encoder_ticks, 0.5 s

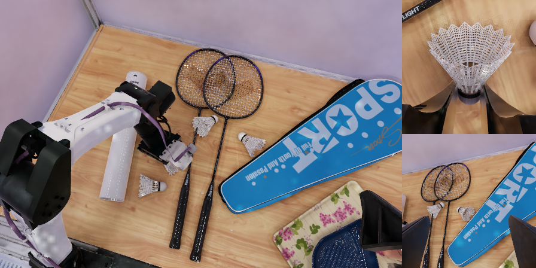R joints 14 42 65 -33 4 22, 256 -243 381, 97 16 -17, 9 -93 -36, 87. L joints -16 117 82 -63 25 96, 328 175 24, -23 -37 -90, -93 35 9, 22. Camera 145 6 745, 36 10 -93, 28 -96 0
2205,2526,2792,1672,2092,2300,87,1865,3382,2986,1335,2330,3140,22

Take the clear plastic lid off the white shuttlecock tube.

2205,2526,2792,1672,2092,2300,87,1866,3382,2986,1336,2331,3140,52
